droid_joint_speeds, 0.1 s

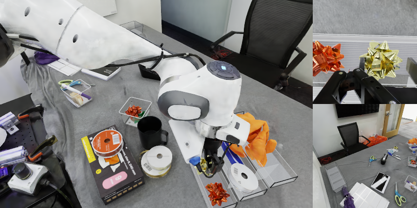R joints -42 62 0 -64 0 126 -22, 569 -508 38, -1 0 -100, 36 93 0, 68. Camera 269 -720 609, 40 62 -67, 81 -58 -5

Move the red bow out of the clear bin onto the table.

[0.00, -0.14, 0.00, -0.08, 0.00, -0.07, 0.00, 0.23]
